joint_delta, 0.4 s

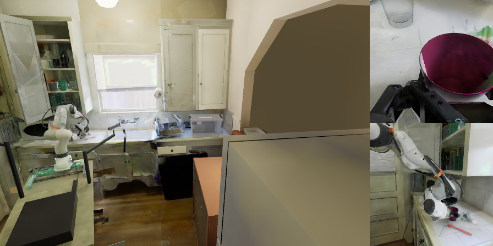R joints -15 37 -3 -110 122 142 32, 708 -138 35, 82 28 -50, 32 -95 0, 72. Camera -2258 -447 1061, 88 -37 -31, -39 -92 0

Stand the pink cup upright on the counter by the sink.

R495497505494503500493518
